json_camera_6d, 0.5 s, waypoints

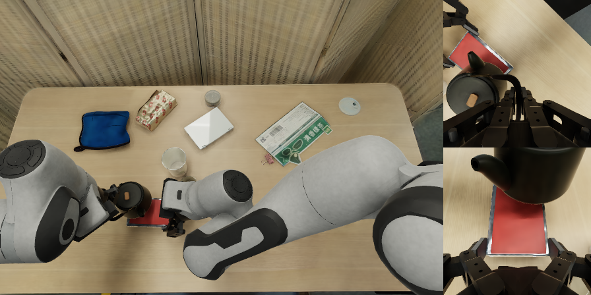R -154 185 820, -57 33 75, 4 -90 43, 80. L -287 161 707, 1 45 90, -77 57 -28, 8. Camera 880, -1 -42 -91
{"right": {"position": [-0.154, 0.185, 0.820], "rotation": [-0.821, -0.276, -0.500, 0.040, -0.901, 0.432], "gripper": 0.080}, "left": {"position": [-0.287, 0.161, 0.707], "rotation": [0.637, 0.688, -0.348, -0.771, 0.573, -0.278], "gripper": 0.008}}

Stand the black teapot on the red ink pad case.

{"right": {"position": [-0.229, 0.177, 0.849], "rotation": [-0.822, -0.271, -0.500, 0.038, -0.904, 0.426], "gripper": 0.070}, "left": {"position": [-0.336, 0.163, 0.729], "rotation": [0.562, 0.746, -0.357, -0.827, 0.513, -0.230], "gripper": 0.000}}
